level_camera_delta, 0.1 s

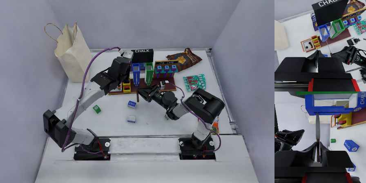R 9 783 454, -75 -1 66, -2 100 0, 12. L -65 689 500, 22 58 79, 96 1 -27, 0. Camera 954, 0 87 49, 100 0 0

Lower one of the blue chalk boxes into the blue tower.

R500500504500500499488
